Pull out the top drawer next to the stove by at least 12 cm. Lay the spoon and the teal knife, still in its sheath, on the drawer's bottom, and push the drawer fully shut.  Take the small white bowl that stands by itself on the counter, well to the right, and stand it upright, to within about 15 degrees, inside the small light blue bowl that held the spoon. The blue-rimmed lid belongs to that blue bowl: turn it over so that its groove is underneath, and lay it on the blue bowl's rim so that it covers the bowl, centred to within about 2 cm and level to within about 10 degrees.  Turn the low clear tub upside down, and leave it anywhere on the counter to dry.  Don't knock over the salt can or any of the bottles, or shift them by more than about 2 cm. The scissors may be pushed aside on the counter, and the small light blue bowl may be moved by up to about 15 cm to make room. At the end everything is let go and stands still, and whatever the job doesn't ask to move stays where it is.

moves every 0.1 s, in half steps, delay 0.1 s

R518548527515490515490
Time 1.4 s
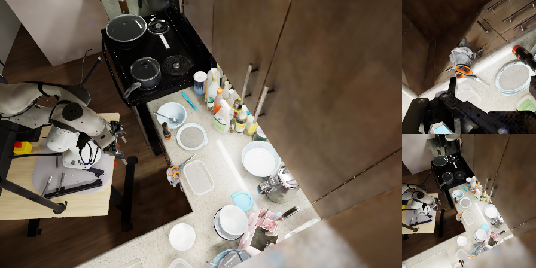C562 R412773382521597512510486598089e283714406

R538598554529478533490
R554642577545470544483
R567666582552468552490
R574674573558474545480
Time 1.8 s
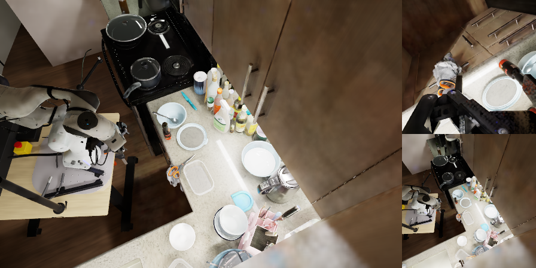C562 R414788393504595531503469595069e297707400

R576676561561480537487
R572678552565490525479
R567680546566496518489
R556686541565506510487
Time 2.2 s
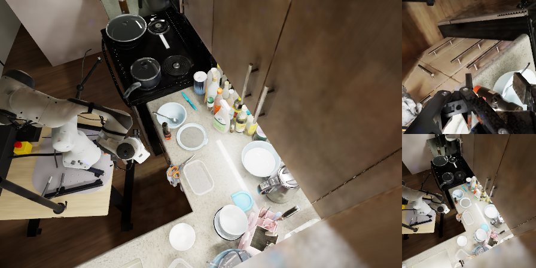C562 R421813406488577562504437578045e333699396

R548690541564512503500
R538696543564520497500
R531700543565524494500
R529702549564532488500
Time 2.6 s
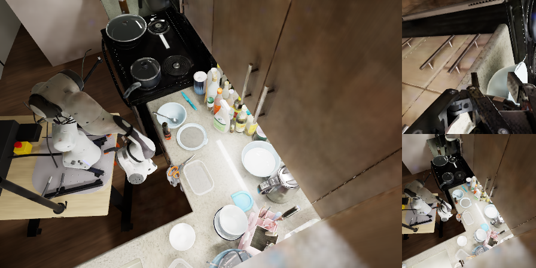C562 R425838416496552586511415552042e373708401

R530700557565540484500
R532694567562550476500
R535688574558558473500
R538652569548552475500
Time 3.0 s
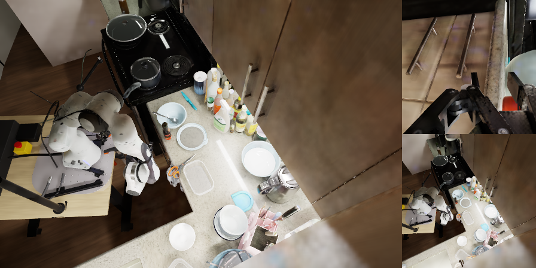C562 R427866427521523595512403521042e402735397

R540616564539544479500
R544564553525528483500
R548524547514516487500
R552496546505508491500
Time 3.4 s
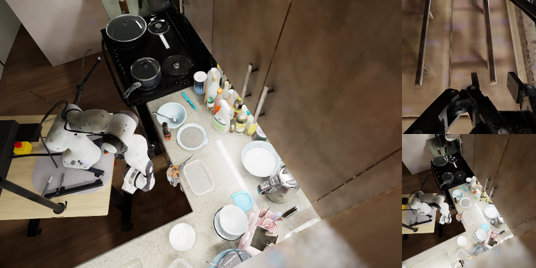C562 R430882437539507592509400503042e412758391

R551480548501504493500
R547480556
R545482566
R534486549
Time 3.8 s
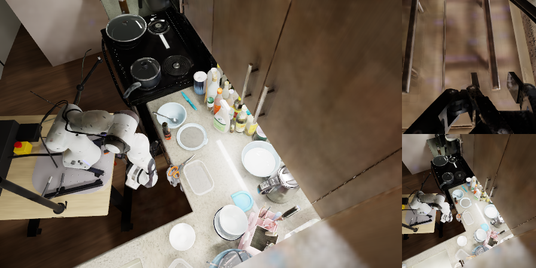C562 R436880445540503591506400501042e412759393

R523490529
R515492509
R514494496
R513494495
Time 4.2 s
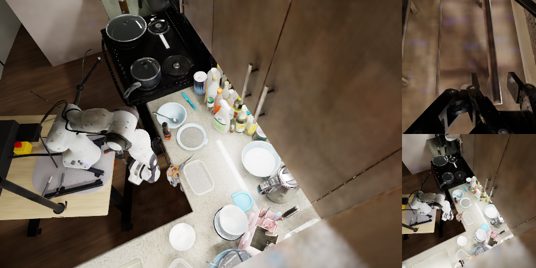C562 R437880449539503592505400502042e413758395

R513494495
R511492495499502503460
R506492500499502503460
R502492499501502502462
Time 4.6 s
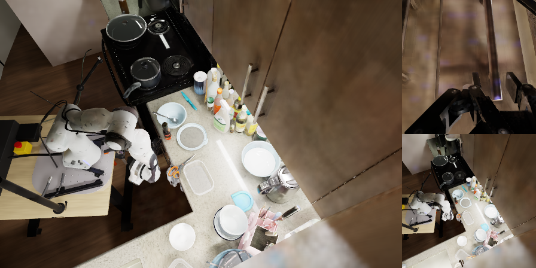C562 R439880448540505592505400503028e412758396

R498496501501500502472
R496498502500500500482
R496498502502500499487
R496498502502500499487
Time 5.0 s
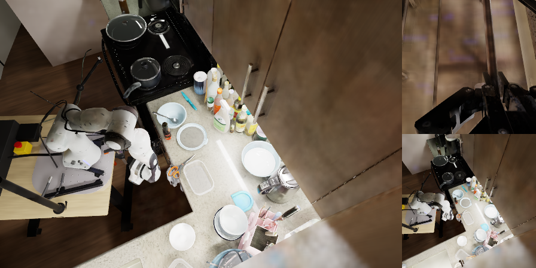C562 R439879448540505591506400503014e412757395

R496498502502500499487
R496498502
R496498502
R496498502
R496498502
R496498502
R465498489502486499490
R433496474503474501490
R400496459503462501490
R381496450504454500490
R376496448506450500490
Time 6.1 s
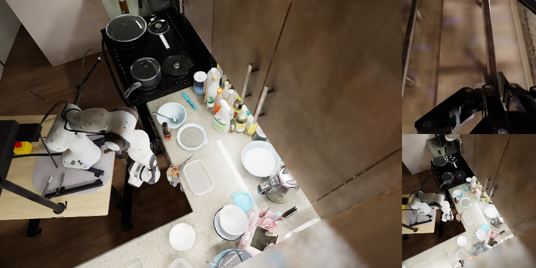C562 R430879444529506595507400504014e412757394

R379496449506450500490
R381496448507450497490
R381494448507448497490
R381494450509448496490
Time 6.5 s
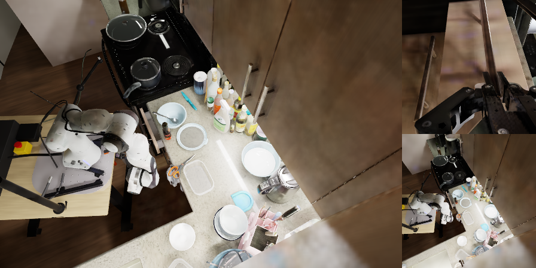C562 R413879437509506599508400505014e412758391

R383494449509448496490
R391496453510452498490
R399496456510454498490
R410496462510458498490
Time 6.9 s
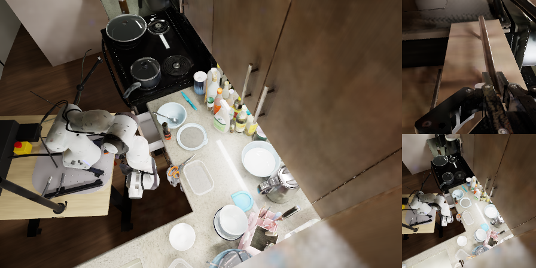C562 R400879431489504599507400505014e412760390

R417496463508460499490
R439496474508468499490
R455496480506476500490
R469496487506482498490
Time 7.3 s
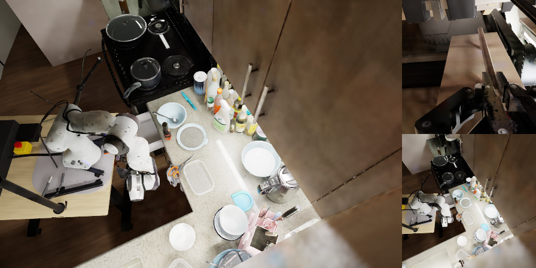C562 R393879428479503598507400505014e412762390

R474496489506484498490
R474496489506484498490
R474496489506484498490
R477496492506488498490
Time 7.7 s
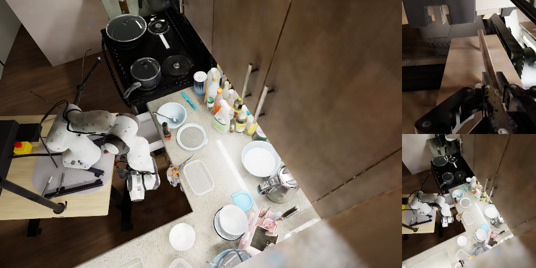C562 R391879427476503597506400504014e413762391

R484496494504492500490
R492496497
R498498501503498501527
R505500502503500501527
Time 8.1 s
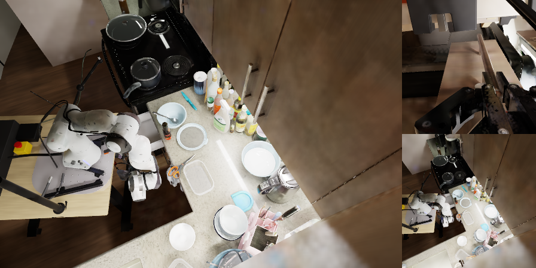C562 R390879427472501596505400503014e413764393

R506500504503500501526
R514510503497504499516
R532516473495506498507
R547518446492506497500
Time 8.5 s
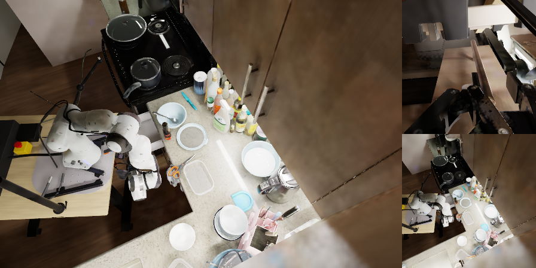C562 R388876427469497595507400500040e413764393

R561510422490508496500
R572502409487510495500
R579452415468516485500
R585404423449520476500
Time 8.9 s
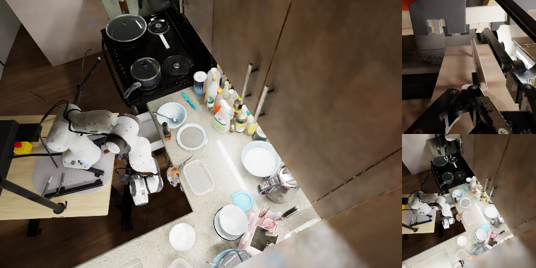C562 R392875417469502595503400503040e411758392

R587358455434522471500
R586326488424522469500
R578314545424524473500
R572318585432524477500
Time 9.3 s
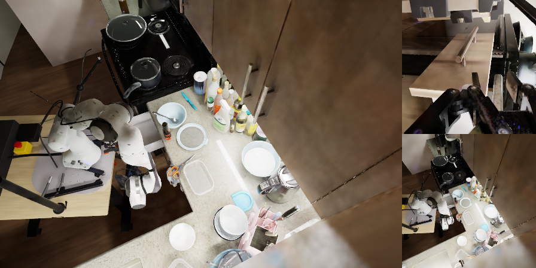C562 R399859408473532591495405532040e400734398

R570346590449524476500
R583332604452526473500
R587320609450530473500
R593318617443532478500e117396420
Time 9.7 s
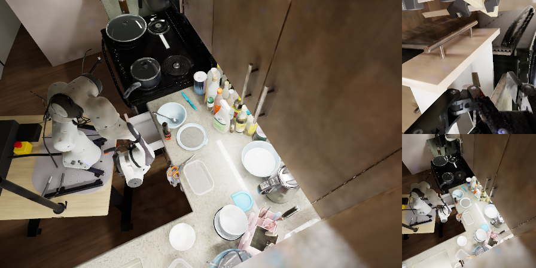C562 R402845420474555579493417556040e370706405

R606308633441532477500e147438425
R635320650436528481500e244466458
R648338655431528490500
R648384650428528509500
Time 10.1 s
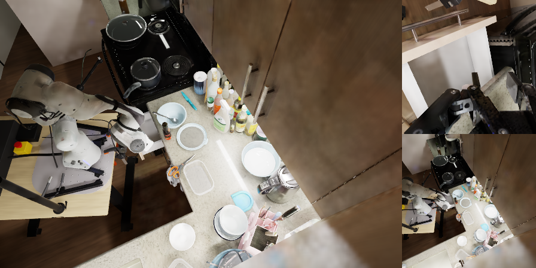C562 R413824441476577559491438578040e342696402

R648434641425526523500
R657478631429522532500
R665502628431520538500
R662540590441520536500
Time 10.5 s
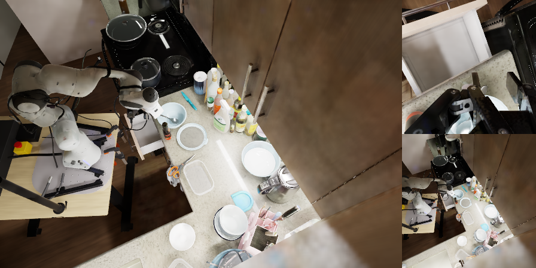C562 R426813460468591527498471596040e346698410

R658568555450518530500
R646592517460518523494
R636598493467518520494
R605566497479518511500
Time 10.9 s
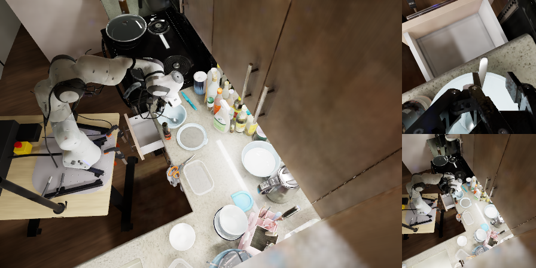C562 R441825463454589504501496600034e370706424

R580532505491518504500
R559502516497518497500
R544482523501516493500
R537476521503516492500
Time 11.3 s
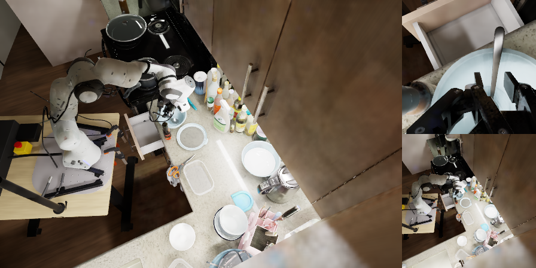C562 R447832461450587499501502600034e380714429

R533478521503516492500
R525484518504514494500
R515490515504512498500
R505496513504508500500
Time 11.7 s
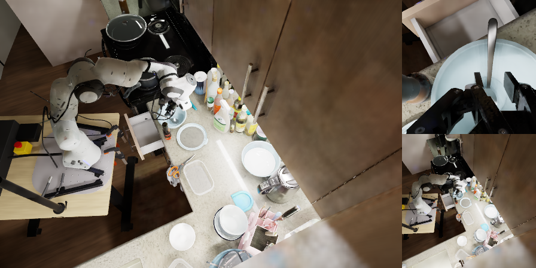C562 R451829463453588501506502600034e381714429

R498500512504506500500
R497502508
R496504506
R496504502
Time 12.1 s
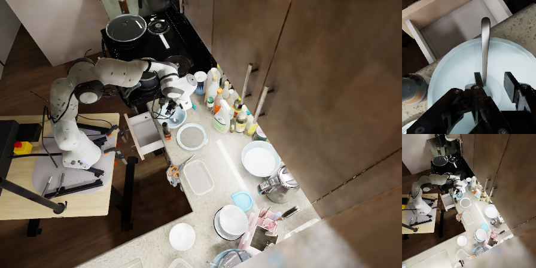C562 R451829464453588504509500600034e381714428

R497504499
R499504498
R499504498
R499504498
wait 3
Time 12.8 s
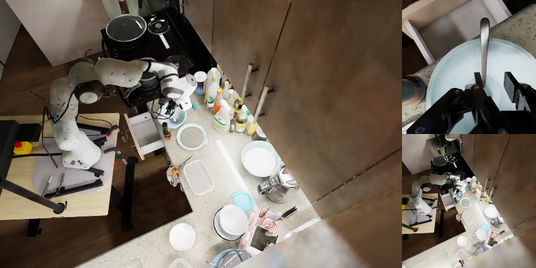C562 R451830464453588504509500600034e381714428

hold
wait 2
R487522501500494500500
R477544501500488500500
R464566502500482500500
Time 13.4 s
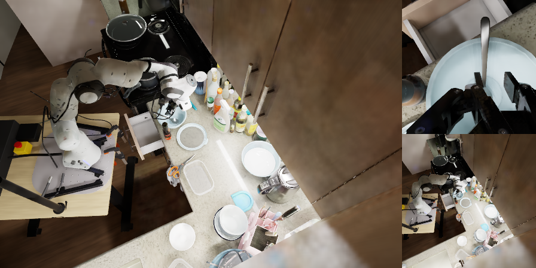C562 R450831464453588504509500600034e381714429

R460578502499478498500
R467568499499482498500
R476554495499486498500
R486536493499490498500
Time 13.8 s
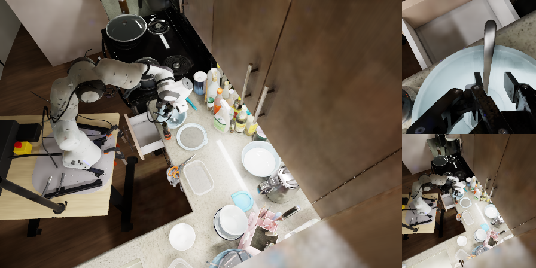C562 R444841465453588502503499600034e381714430

R492524492499490498500
R497516493500492500500
R500510496498492501500
R503508497498492501500
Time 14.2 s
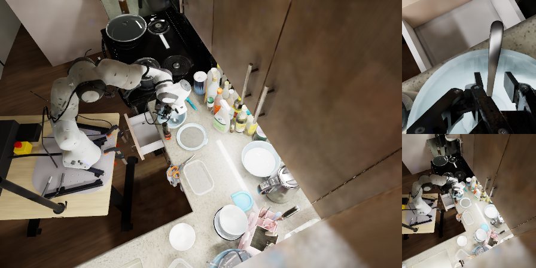C562 R443843465453588502502499600034e381715430

R503506497497492499500
R503506497497492499466
R503506497497492499466
R505506496497494499469
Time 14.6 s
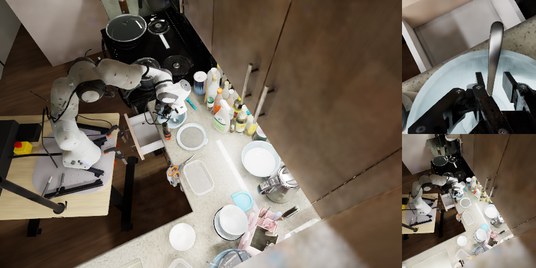C562 R442843465453588501501499600020e381715430

R505506496497496499480
R505504496500496500489
R505504496500498500490
R505504496500500500490
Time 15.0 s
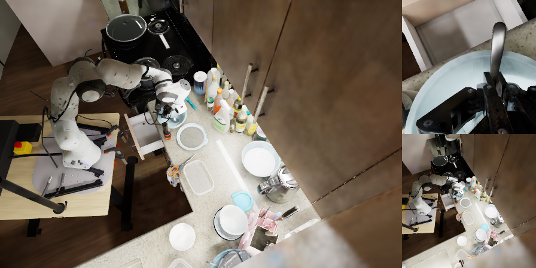C562 R442844465453588500499499600010e381715430

R505504496
R506504498
R506504498
R506504498
R503504497
R501504497
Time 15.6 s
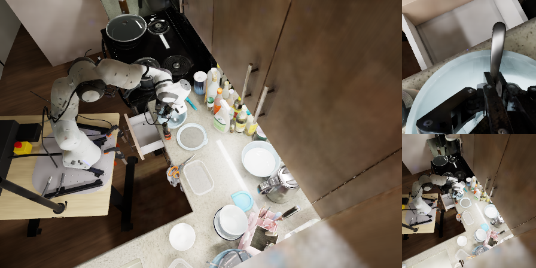C562 R443844465453589500499500600010e381715430

R501504497
R501504497
R493460499
R482418499
R473374498
R461338499
R444332500500510500490
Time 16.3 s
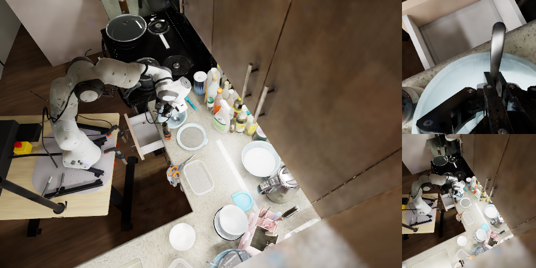C562 R443835464453588500498499600010e377712428

R426342499499518498490
R383398495500544494490
R343450492498568490490
R312490492502586488490
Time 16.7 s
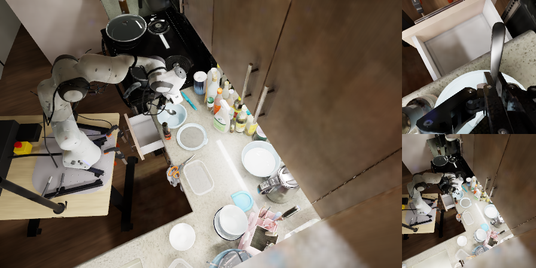C562 R435818464457590504511501599010e363703421

R293508494505596485490
R294518491508598484490
R301520491510596483490
R338544492513576484490
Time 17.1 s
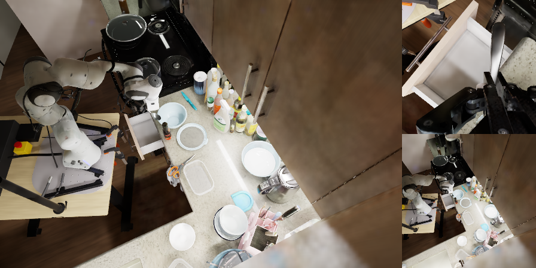C562 R412823464469593521552498585010e343697410

R375568492513556486490
R422600494514534487490
R454624498514520492490
R477638501515508494490
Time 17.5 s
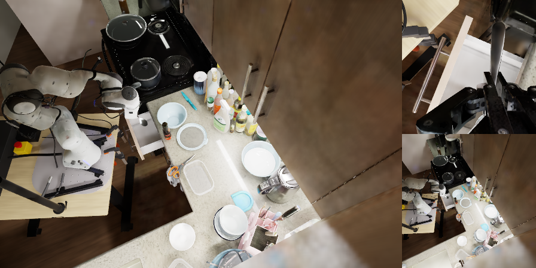C562 R399835464482593533568487572010e333696405

R492650501513502495490
R504660498511500495490
R510664498508498494490
R529646503508484488490
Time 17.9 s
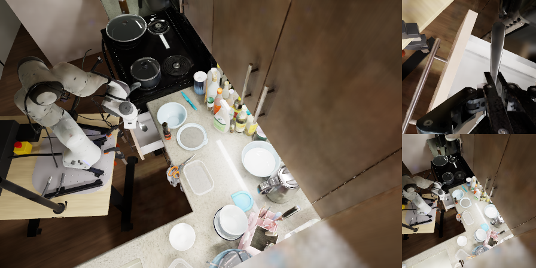C562 R396855465485590541567479571010e349699418

R544628507507470480490
R557604513508458473491
R563586517511452469491
R559572521511448465491
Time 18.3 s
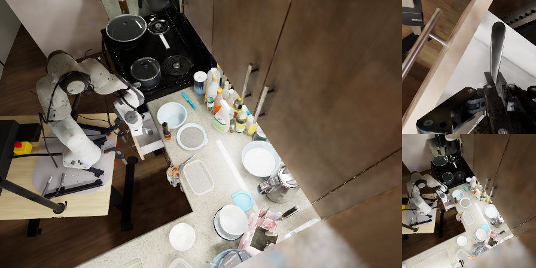C562 R402872465487590540547470583010e366708434

R549564525512448462491
R535558531510448457491e551550539
R522556536509448455491e539548540
R512554538508448451491
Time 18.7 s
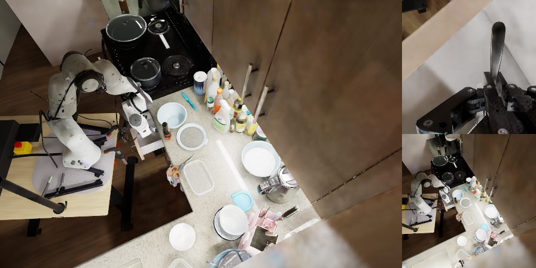C562 R408881469493590542514459590010e374716442

R508552536504448448491
R505536526502466462491
R503520518501482478491
R505504511502494490491
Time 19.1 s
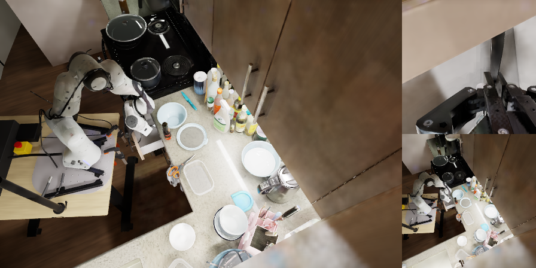C562 R408888472501591542485458590010e377721448

R509494507504502494491
R506494504503504497491
R504494505503506497491
R502494504504504498517
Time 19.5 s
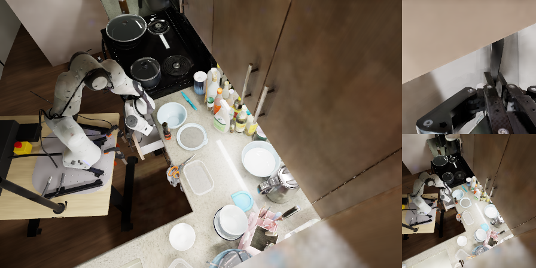C562 R409888473503590543483458589010e377722449

R500494504502504499517
R498494501502502499516
R496498495500502500507
R496500491
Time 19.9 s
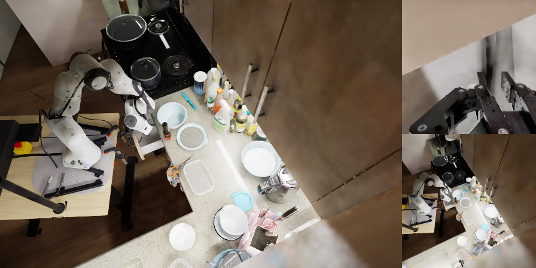C562 R409887474504589545484457589026e377722449

R496500491
R494500492
R494500492
R494500492
R494500492
R494500492
R494500492
R490464482492510512500
R484428472485522526500
R481400469482528534500
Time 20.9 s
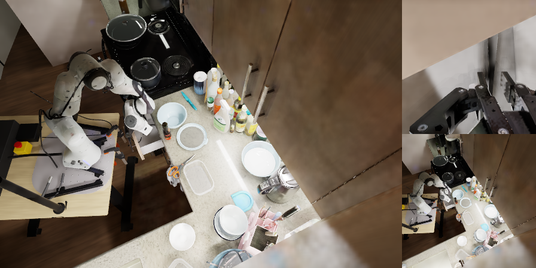C562 R409887472501591541489459591026e375720447

R489394483487526525500
R492382490488526523500
R490398491490522517500
R488378492487522521500
